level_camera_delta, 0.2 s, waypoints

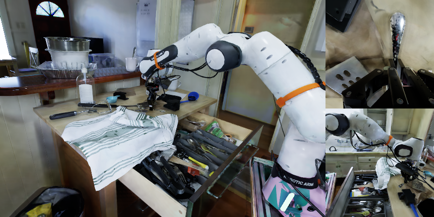R -45 423 1055, -1 100 0, -21 0 -98, 12. Camera 442, 2 37 93, 100 -6 0

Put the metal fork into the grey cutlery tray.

R502447497500500500488
